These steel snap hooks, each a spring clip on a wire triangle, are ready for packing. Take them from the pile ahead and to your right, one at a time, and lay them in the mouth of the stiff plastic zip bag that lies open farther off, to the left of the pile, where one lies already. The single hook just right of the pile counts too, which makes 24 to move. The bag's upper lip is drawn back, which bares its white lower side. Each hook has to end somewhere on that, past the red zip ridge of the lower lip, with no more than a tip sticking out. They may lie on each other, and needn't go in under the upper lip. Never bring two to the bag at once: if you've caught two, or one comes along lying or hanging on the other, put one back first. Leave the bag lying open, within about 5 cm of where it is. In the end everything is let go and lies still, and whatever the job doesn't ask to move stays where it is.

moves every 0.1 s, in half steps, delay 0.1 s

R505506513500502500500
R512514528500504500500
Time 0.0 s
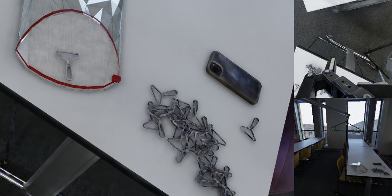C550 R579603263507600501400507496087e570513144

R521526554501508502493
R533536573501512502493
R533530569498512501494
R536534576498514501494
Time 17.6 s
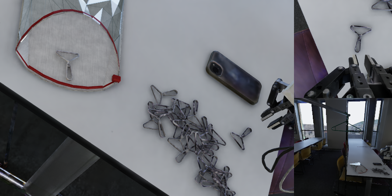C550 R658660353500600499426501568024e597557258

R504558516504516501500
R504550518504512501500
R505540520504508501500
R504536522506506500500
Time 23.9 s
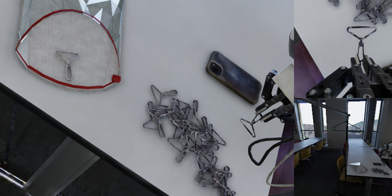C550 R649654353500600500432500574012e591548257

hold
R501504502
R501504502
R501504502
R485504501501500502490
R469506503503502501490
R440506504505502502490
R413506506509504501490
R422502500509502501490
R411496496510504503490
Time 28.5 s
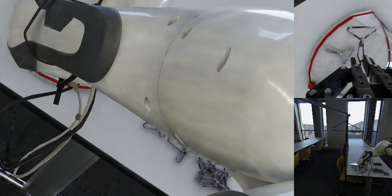C550 R542663370498595532440473575012e547540253

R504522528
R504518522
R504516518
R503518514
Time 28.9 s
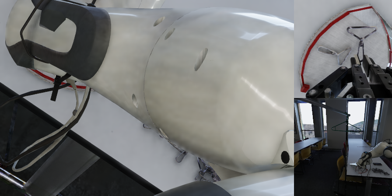C550 R543666374499594533440473575012e546544256

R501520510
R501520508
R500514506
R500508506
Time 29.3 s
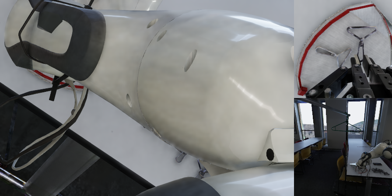C550 R543668375499594533440473575012e546547257

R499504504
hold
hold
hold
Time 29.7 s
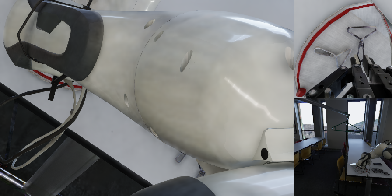C550 R543669376499594533440473575012e546547258

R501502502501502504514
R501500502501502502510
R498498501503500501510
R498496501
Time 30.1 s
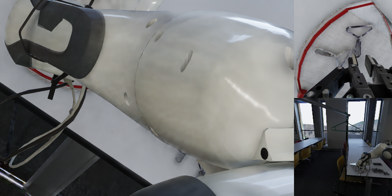C550 R543669376499594533442472576021e546547258

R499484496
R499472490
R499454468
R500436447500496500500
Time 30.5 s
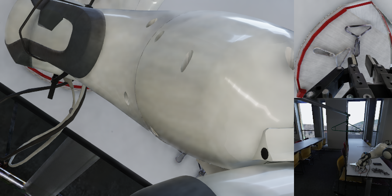C550 R543668376499594534442471576022e546547257

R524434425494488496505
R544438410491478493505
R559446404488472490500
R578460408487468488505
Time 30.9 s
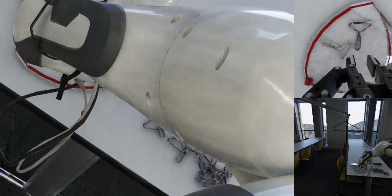C550 R545663373498594534440472575027e547541255

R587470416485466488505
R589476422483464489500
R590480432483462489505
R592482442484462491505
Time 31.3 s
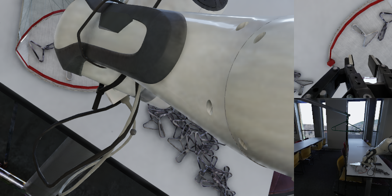C550 R557659365499596529430478568032e553534251

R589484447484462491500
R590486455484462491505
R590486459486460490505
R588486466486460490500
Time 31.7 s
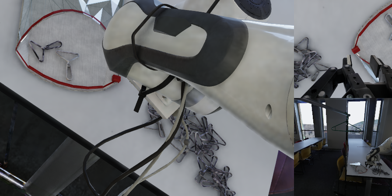C550 R575659360499597522418486555040e563532251

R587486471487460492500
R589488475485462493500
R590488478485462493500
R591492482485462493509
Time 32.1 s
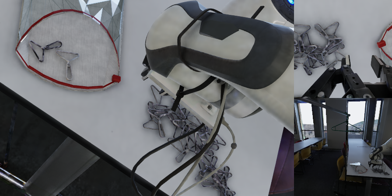C550 R587658358499598517410491544042e569531250

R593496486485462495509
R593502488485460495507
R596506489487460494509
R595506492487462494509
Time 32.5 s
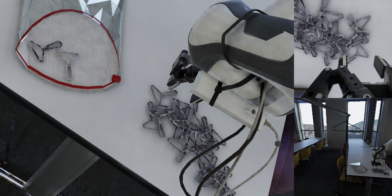C550 R604657355498599510404495527053e576533251

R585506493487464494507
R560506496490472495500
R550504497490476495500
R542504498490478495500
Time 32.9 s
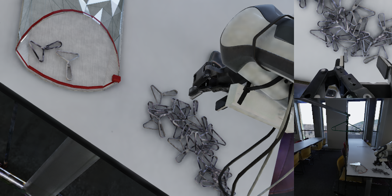C550 R616657354498600506401497514061e582536252

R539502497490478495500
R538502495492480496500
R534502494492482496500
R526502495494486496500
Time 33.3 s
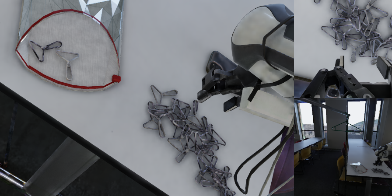C550 R621658355499600504400498507061e585538253

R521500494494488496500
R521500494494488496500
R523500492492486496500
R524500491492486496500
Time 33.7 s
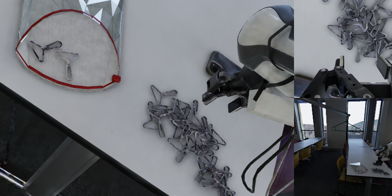C550 R624658355499600503400499504061e586539253

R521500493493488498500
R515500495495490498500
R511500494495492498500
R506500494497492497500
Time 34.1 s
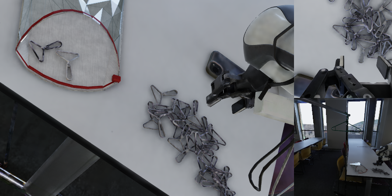C550 R626658355498600502400498502061e587540254

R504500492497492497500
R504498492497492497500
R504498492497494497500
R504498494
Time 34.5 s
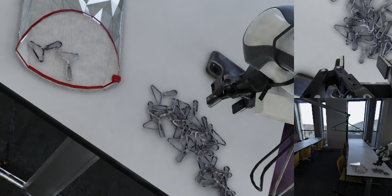C550 R627658354499600501400499499061e587541254

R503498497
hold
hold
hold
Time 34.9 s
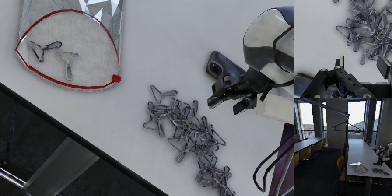C550 R627658354500600500400500498061e588541254

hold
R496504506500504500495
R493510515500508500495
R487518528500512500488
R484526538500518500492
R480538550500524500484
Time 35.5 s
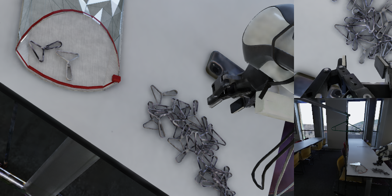C550 R627658355500600500400500499051e588542254

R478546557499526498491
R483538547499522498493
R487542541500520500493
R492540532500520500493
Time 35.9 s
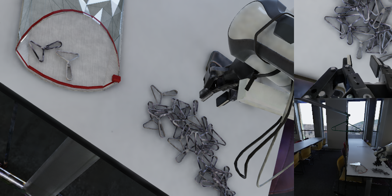C550 R623663361499600499400499507037e587548258

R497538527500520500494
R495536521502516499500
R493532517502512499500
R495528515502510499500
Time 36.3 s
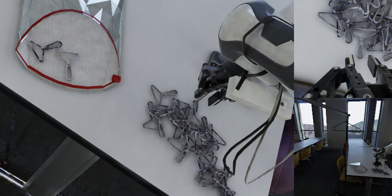C550 R623668363499600499401500513031e587554260

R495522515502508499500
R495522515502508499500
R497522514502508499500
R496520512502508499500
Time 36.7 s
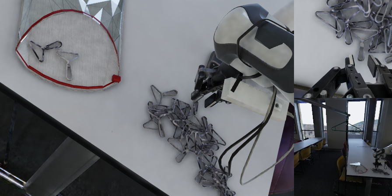C550 R623671363499600498401500513031e588556261

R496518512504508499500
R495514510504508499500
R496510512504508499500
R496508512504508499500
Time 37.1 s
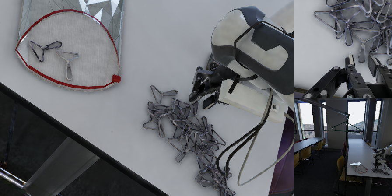C550 R623672363499600498401500513031e588557261

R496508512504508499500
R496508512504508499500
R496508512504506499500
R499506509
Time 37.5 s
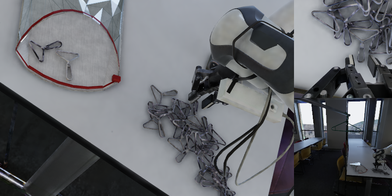C550 R623673364499600499401499515031e587558262

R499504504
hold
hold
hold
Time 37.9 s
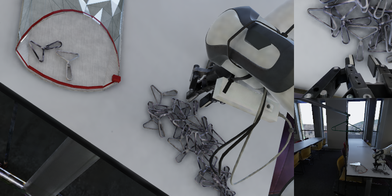C550 R622674365500600500401500516031e586558262

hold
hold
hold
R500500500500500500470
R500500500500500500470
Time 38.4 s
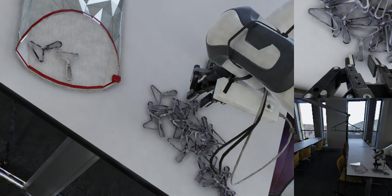C550 R623674365500600500401500516031e586558262

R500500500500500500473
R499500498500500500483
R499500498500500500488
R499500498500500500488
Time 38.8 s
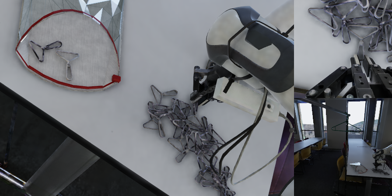C550 R623673365500600500401500516013e586558262

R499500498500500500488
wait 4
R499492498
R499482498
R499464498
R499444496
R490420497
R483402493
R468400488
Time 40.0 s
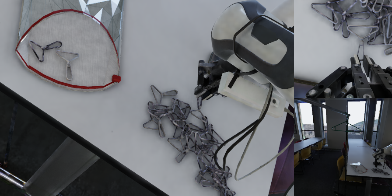C550 R623668367500600502401500516013e586556261

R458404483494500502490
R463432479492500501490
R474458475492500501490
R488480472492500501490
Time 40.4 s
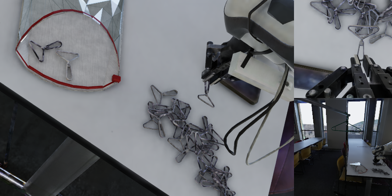C550 R619656369500600503401499516013e584550260

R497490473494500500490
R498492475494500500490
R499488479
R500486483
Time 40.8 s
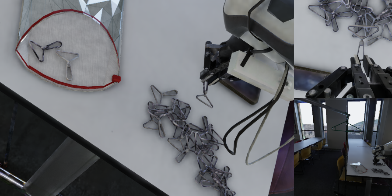C550 R618656368499600502401499516013e584549259

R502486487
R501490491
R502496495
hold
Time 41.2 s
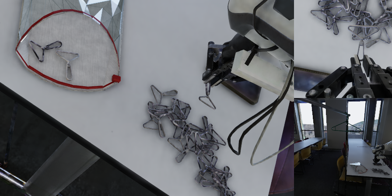C550 R618654365499600500401499516013e583547258

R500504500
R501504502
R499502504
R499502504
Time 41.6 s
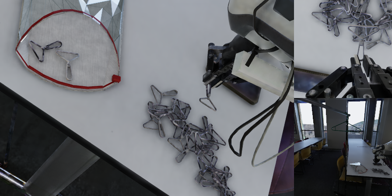C550 R618654365499600499401500516013e583546258

R500502506
R500502506
R500502506
R500502506
R483502506504494499490
R466504506506488500490
R438504505512476498490
R415506501515466499490
R425500493513468500490
R421496488513466500490
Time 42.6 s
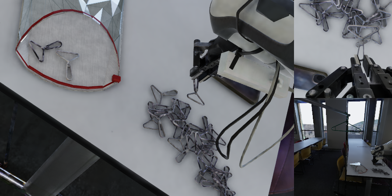C550 R609656367500600504400500508013e581545258

R421494486515462499490
R426494484516464496490
R420496484516462496490
R416496483517460494490
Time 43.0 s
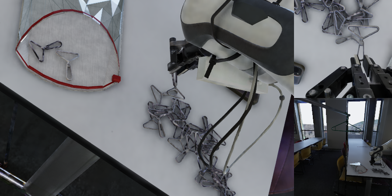C550 R597657368499599511400500492013e577540256

R422496483515462495490
R421496486515462495490
R419496488517460494490
R428496490516464492490
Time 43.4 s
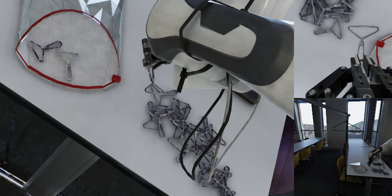C550 R583657368499598518403504475013e574537254

R426498495516464492490
R423498498517462489490
R429498502516464490490
R429506509516466490490
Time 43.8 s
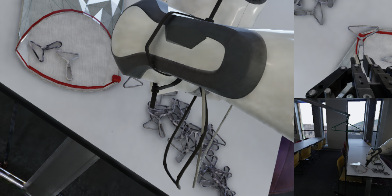C550 R570658369499597526409510460013e570535253

R429512515516466490490
R439516520514470491490
R460540529511480494490
R480564539507488495490
